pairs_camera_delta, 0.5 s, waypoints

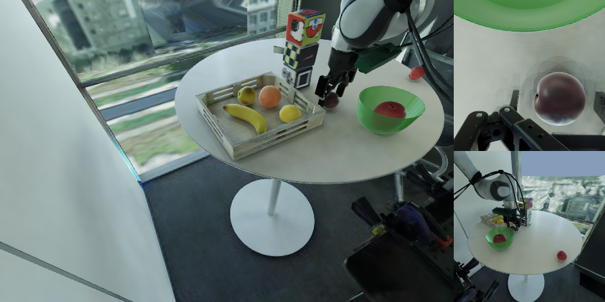R 332 -164 698, 7 68 72, -83 45 -34, 80. Camera 449, -7 -68 -73

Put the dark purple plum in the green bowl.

position x=+1 y=+2 z=-1 rotation rx=+0.1 ry=-0.1 rz=+0.0 grip=-1
